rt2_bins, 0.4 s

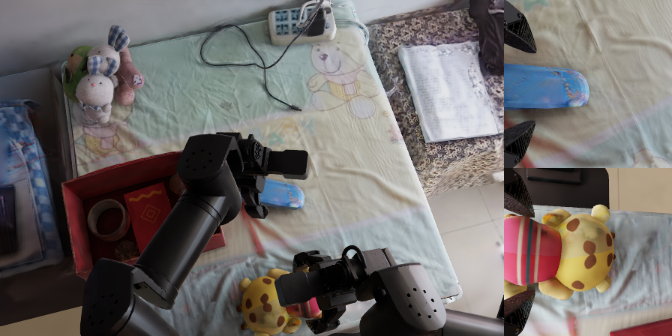R 269 -38 38, 0 34 -94, 100 -1 0, 92. L 504 -37 20, -9 -31 -95, -92 39 -4, 88. Camera 210 76 1014, 34 -8 -94, -24 -97 0

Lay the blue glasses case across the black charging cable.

0 128 129 123 128 129 128 109 128 127 124 128 128 128 122
